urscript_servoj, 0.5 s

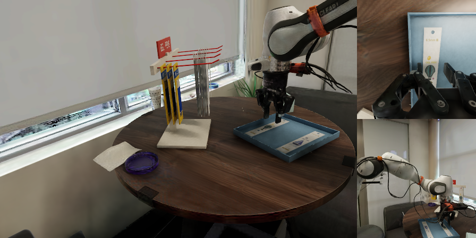R joints -8 16 -3 -104 0 120 -84, 620 -118 36, 0 0 -100, -96 28 0, 47. Camera 302 626 386, 67 -63 -39, -71 -70 -9
servoj([-0.1447, 0.2848, -0.0448, -1.8102, 0.0067, 2.1023, -1.4671])
rq_move(118)

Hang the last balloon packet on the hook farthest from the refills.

servoj([-0.1463, 0.3044, -0.0448, -1.8311, 0.0074, 2.1390, -1.4690])
rq_move(119)
